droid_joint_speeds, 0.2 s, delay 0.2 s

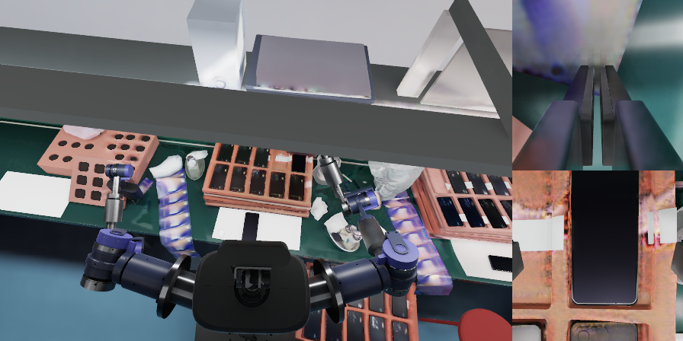R joints 153 -75 -109 -70 17 107 32, 676 -242 197, 39 -5 -92, -13 -99 0, 88. L joints 66 69 -104 -84 -15 112 12, 465 644 18, 1 0 -100, -21 -98 0, 3. Camera -172 8 1371, 53 -1 -85, 2 -100 3

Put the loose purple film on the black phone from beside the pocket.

[-0.08, -0.09, 0.16, 0.04, -0.17, -0.05, -0.12, 0.04, 0.00, 0.00, 0.00, 0.00, 0.00, 0.00, 0.00, 0.97]
